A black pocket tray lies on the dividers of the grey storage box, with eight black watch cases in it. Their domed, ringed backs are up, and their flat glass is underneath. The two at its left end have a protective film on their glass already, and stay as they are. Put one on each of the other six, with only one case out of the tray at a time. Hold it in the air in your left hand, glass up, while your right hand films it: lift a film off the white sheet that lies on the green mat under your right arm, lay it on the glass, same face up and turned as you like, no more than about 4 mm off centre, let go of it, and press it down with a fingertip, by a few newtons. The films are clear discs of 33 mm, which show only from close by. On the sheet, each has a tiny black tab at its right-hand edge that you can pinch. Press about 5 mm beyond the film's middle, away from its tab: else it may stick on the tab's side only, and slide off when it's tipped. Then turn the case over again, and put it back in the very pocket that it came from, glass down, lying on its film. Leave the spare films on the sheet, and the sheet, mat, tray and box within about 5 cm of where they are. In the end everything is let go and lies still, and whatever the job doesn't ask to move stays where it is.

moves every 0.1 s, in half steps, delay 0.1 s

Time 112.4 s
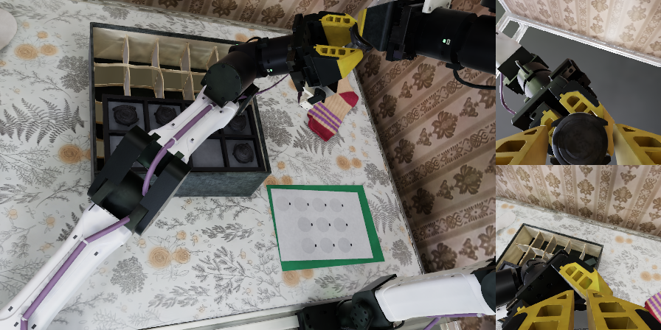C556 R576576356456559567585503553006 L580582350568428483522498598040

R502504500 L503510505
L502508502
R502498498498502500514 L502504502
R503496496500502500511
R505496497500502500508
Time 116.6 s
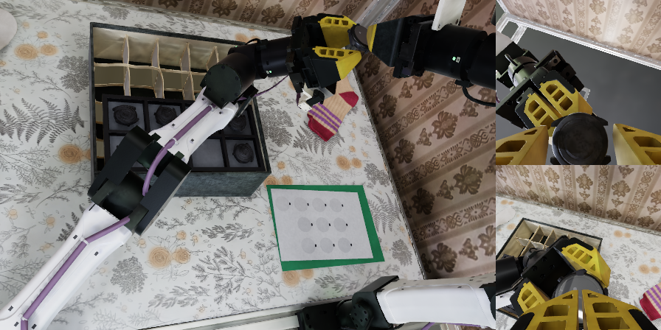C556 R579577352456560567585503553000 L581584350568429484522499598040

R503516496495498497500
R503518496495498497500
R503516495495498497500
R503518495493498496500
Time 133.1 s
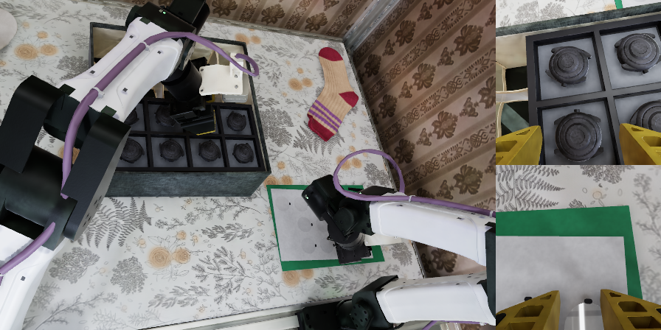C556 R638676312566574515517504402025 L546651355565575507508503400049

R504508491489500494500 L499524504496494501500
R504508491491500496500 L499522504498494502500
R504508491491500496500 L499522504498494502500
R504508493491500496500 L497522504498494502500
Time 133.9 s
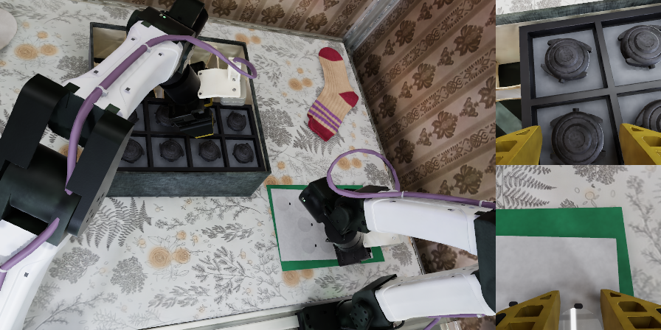C556 R639678310568572511517498401025 L546654355565576506508501400049

L497522504497494504500
L497524504497494504500
L498522502498494502500
L497518504498494502500
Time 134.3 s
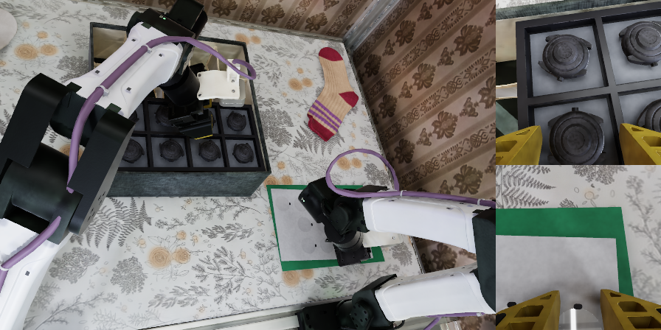C556 R639678310568572510517498401025 L546655355564576505508500400049

L497518504498494502500
L498518502498494502500
L498518502498494502500
L498516502
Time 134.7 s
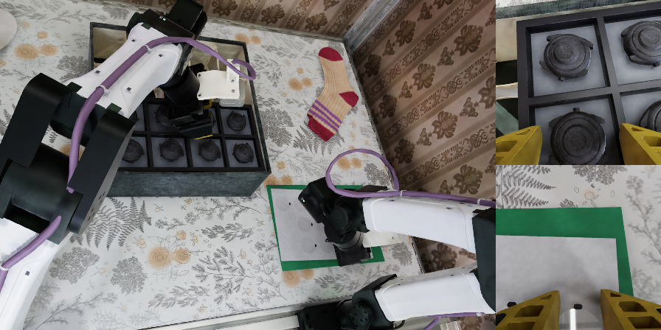C556 R639678310568572510517498401025 L546656356565576506509500400049

L498512500
L497510495
L497510493
L497508493
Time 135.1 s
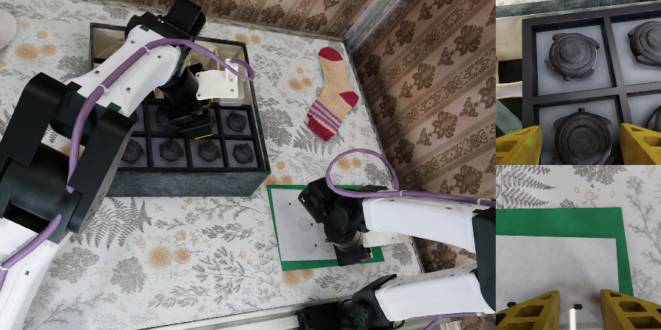C556 R639678310568572510517498401025 L546656356565575507511500401049

L497506493
L497506493
L497506493
L497504495
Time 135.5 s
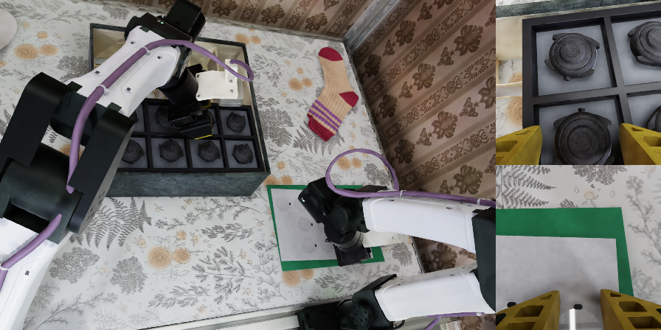C556 R639678310568572510517498401025 L546657356565575507511500401049

L496502497
L496502497
L496502497
L496502497
L496502497
L496502497
L496502497
L496502497
L496502497
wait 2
R498502498498500500475 L498502498498500502492
R498502498498500500475 L498502498498500502492
R499502494496500501492
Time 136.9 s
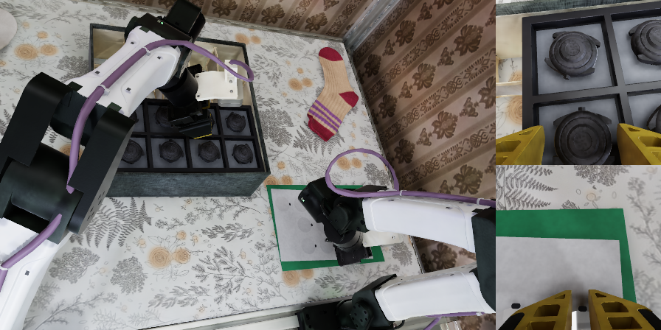C556 R639678310569572511517498402007 L546657356565576507511500401043

R499502496498500502495
R499502496498500502495
R499502496498500502495
R499502496 L502498498500502500485
R499502496 L500498498500502500485
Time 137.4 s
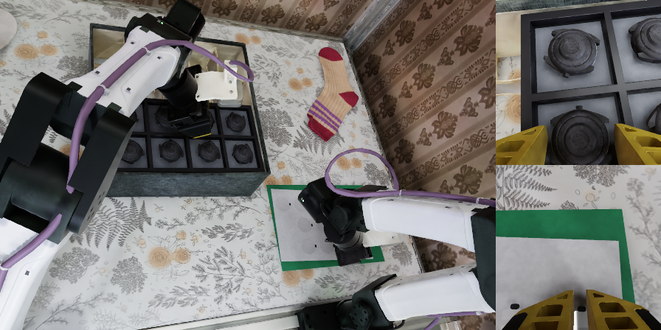C556 R639678310569572511517498402006 L546657356564576507511500401041

R499502496 L500498500500502500486
R499502496 L500498500500500500486
R499502496 L500498500500502500486
R499502496
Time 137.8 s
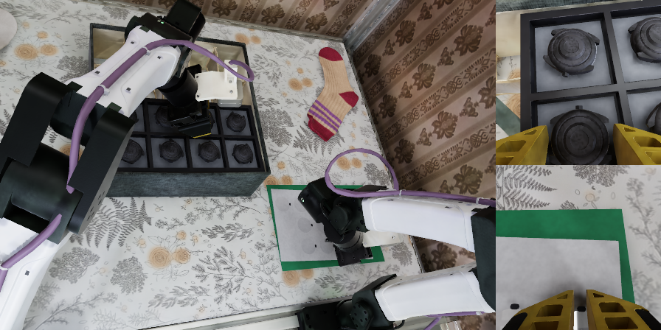C556 R639678310569572511517498402006 L546657356564576507511500401040

R499502496
R499502496
hold
hold
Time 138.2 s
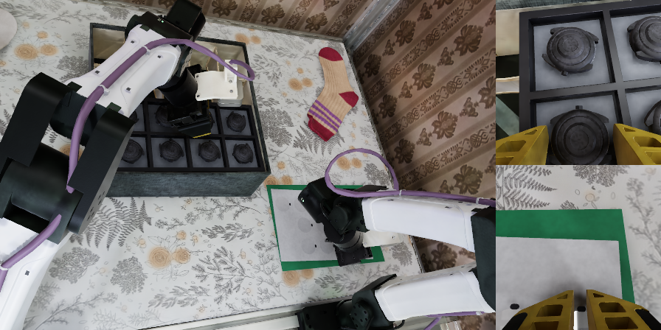C556 R639678310569572511517498402006 L545657356564577506511499401040

hold
L504502501
L504502501
L504502503
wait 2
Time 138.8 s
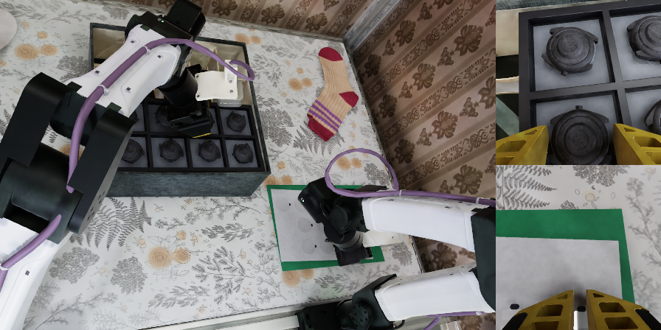C556 R639678310569572511517498402006 L545657356564577506511499401040

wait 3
R500498502502500502495 L502484502505500497490
R497494505504500503495 L502468502509500498490
R495492507507500505495 L503446505513500495490
R492488511511500506495 L503426505518500493490
R494486511511500506495 L506410511524500491490
R496484511509500504495 L511394518533502488490
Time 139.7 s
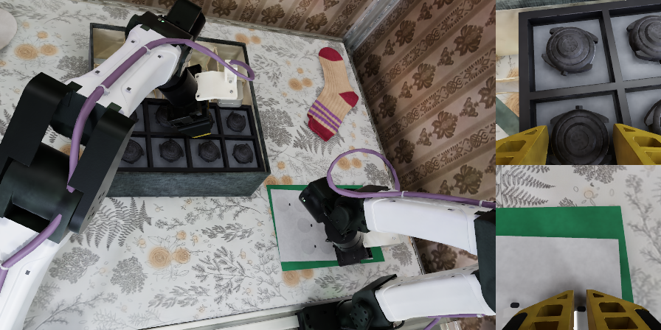C556 R638678310567574510517499401006 L545656356564577506511499401040

R499480514510498500495 L523386539546506485490
R501476515511498498495 L538376556559512481490
R503464517511498496495 L551368573570516475490
R504466519511498494495 L550370567566514476490
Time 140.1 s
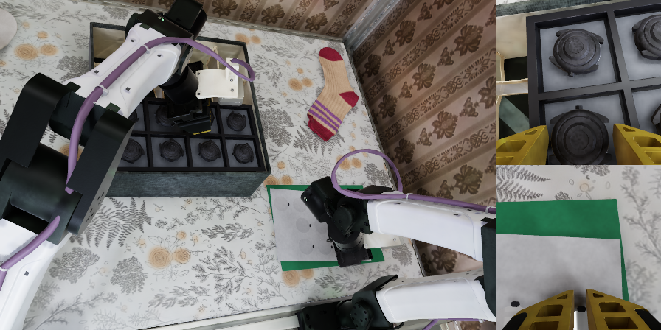C556 R638677309565576509516498401006 L546654359564576512508509401040

R504458523511498494495 L555372570568516475490
R501448527513496495495 L559374571570518475490
R500436531515496495495 L566370578576520475490
R497424534515490495495 L570372579578522475490
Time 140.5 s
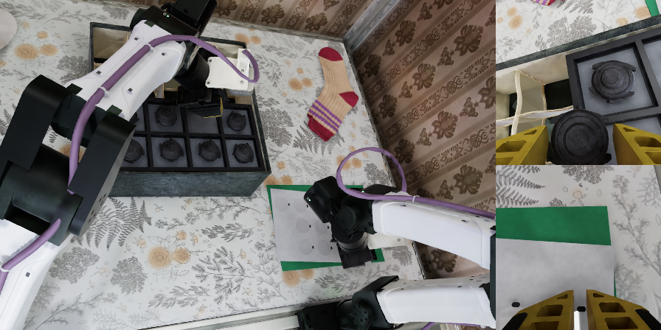C556 R638674308565576508516497401006 L550647366568569522504527404040

R495418534513484495495 L570384577578522475490
R491406535512472492495 L568388569576522475490
R487396536510464490495 L567382564578522475490
R486388538510458490495 L567368560581522473490
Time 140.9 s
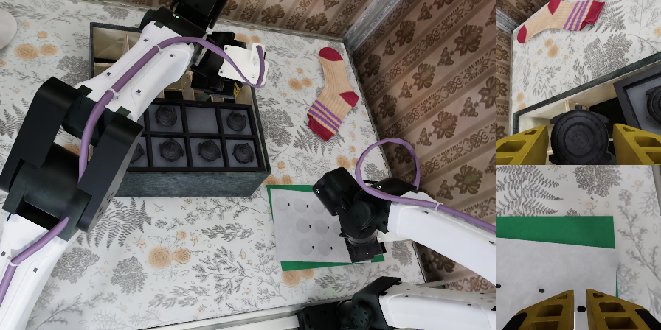C556 R636665310562577514522500402006 L557642375574559533498550413040

R496412532509470487495 L556372544568518477490
R500412531509468485495 L555366540568518477490
R498408532509464484495 L556364536570518475490
R492390541515458487495 L560360538576520475490
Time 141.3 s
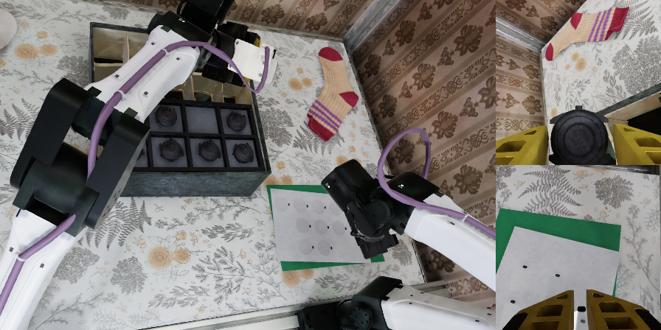C556 R633656311559578521536498407006 L562636381578549540496567426040

R489382545519456487495 L561358531578520475490
R491382543517456487495 L560354526581522473490
R499408535515468485495 L548362514568518477490
R499408535517468485495 L545358509570518477490
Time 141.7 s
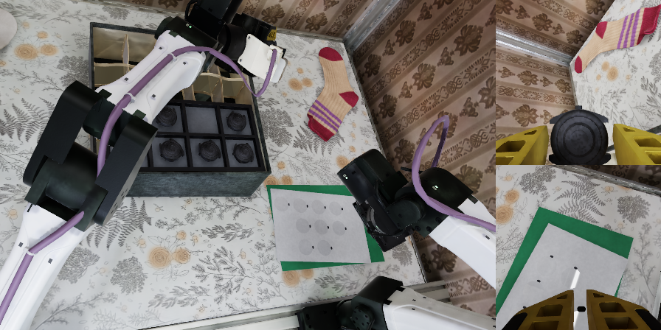C556 R629644315552579533553500415006 L568631387582535545495583444040

R497404536517466487495 L546354505572518476490
R490388541520462490495 L548346504580518475490
R487380542522460490495 L549346498583518474490
R488382540520458490495 L547346491585516474490
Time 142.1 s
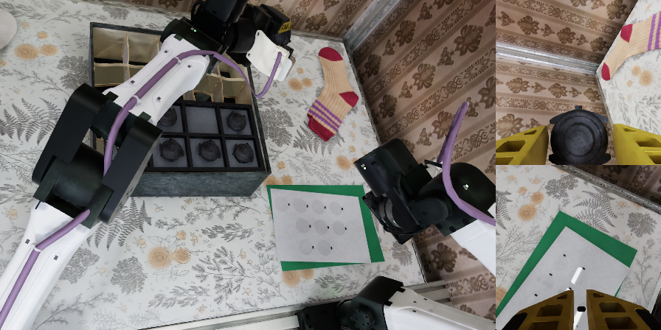C556 R627634317547578541566499425006 L573624389585522547496593463040

R496410532520470490495 L535358487570514477490
R494410531520470492495 L530356482570514477490
R492406531520468494495 L529350475574512476490
R484388538521462496495 L530346471582512476490
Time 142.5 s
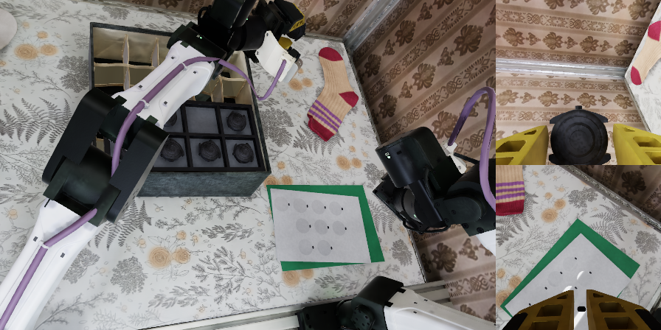C556 R624624320540577549579497439006 L577617391588507547499599487040

R480386537523460498495 L530348463585512474490
R478390536521460498495 L529350457585512474490
R479392535521460498495 L524350450587510475490
R486414530521474498495 L513364454572508478490
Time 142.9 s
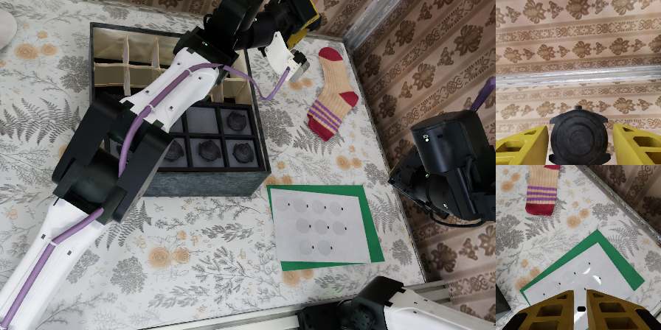C556 R620612323528577558590499457006 L582611390589491544504599513040

R484416531519474498495 L510364449572508478490
R481414535518470500495 L507364442574508476490
R473398542522466502495 L509362436581506473490
R469396545524464503495 L508370428581506471490
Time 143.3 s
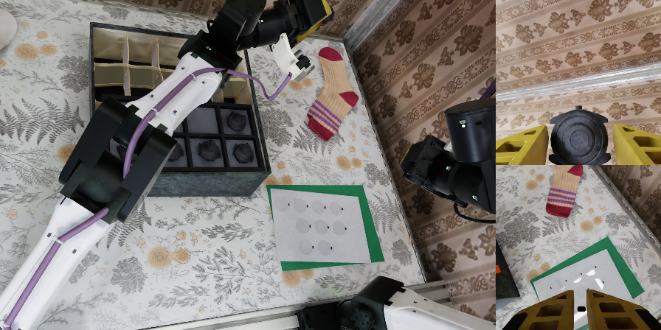C556 R618604324519577561596499471006 L583604387590478538508593535040

R463398544526462503495 L506372420583504472490
R460400545526462503495 L501376414583504472490
R458398547526462503495 L493376411586502470490
R456398548527462505495 L488378406586500470490
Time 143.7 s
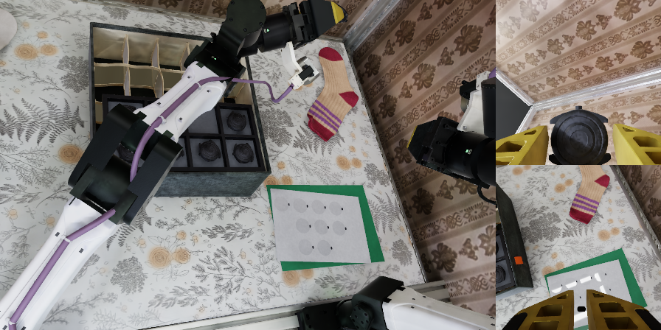C556 R612596328508577563599500488006 L586600383588465531514582555040

R454400548527462505495 L485386401584500470490
R452406547529462506495 L482394396582498469490
R450402547531462508495 L480402394582498467490
R447406549531462508495 L479410392580496467490
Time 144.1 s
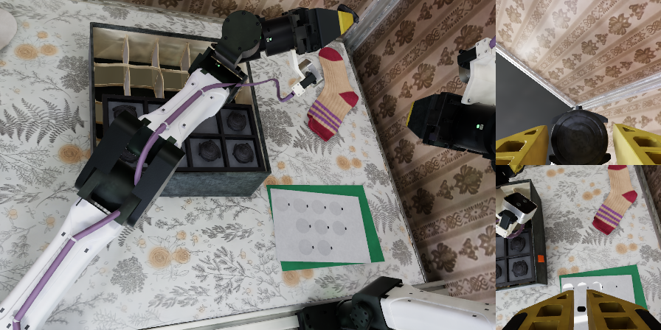C556 R604588333492577563599501511006 L586593374584449518519560578040

R443406552533462511495 L475416389580496465490
R443414552533464511495 L473424391576496466490
R445418550535468511495 L470428394572496467490
R451418549535474511495 L470434404563496472490
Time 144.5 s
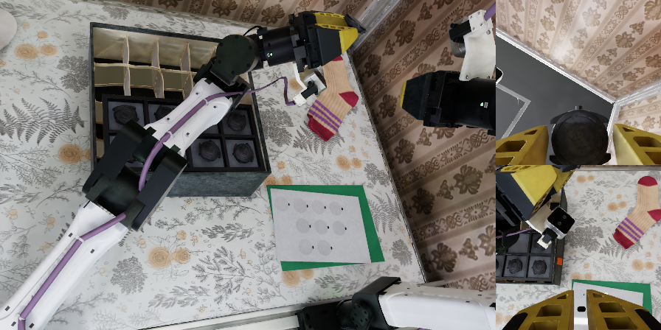C556 R597585337481577561596503527006 L586591367579439506522538590040

R467420544536484513495 L471438421550498475490
R471420545538488514495 L474440427543498478490
R473422542538490514495 L475446432539498479490
R475422546538492514495 L478450434536498481490
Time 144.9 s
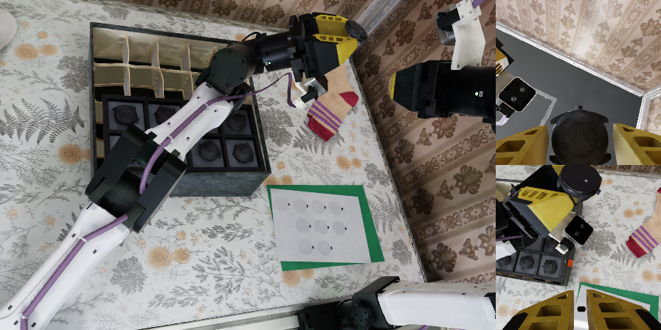C556 R591584338473577558593505538006 L584589360575434496522520595040

R474420548538492514495 L482456439532498482490
R478420547538496514495 L484460446528500483490
R479420545538496514495 L485462450525500485490
R479420545538496514495 L484462450525500485490
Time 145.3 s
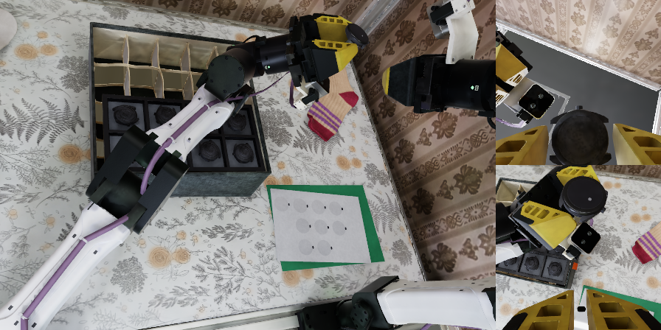C556 R589583340469576557591505541006 L583588357573432492522513597040

R479422543538496514495 L484460450525500485490
R481422543538498514495 L484458450525500485490
R484424542538498514495 L485460452524500484490
R486424540538500514495 L486462456521500486490
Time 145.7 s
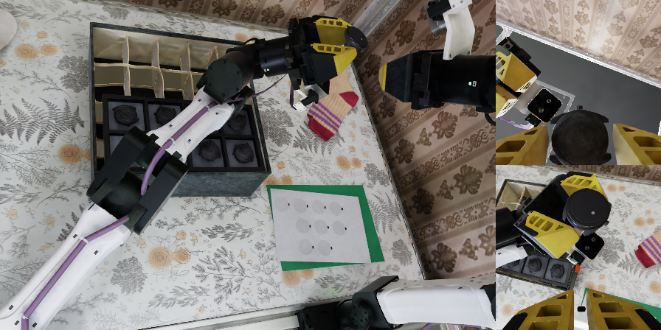C556 R587583341467576556590506544006 L583589356572431491521509597040

R488424538538500514495 L486460458521502488490
R490426539536502511495 L484458458519502487490
R491426537536502511495 L484456460519502487490
R491428537536502511495 L486462467515502489490
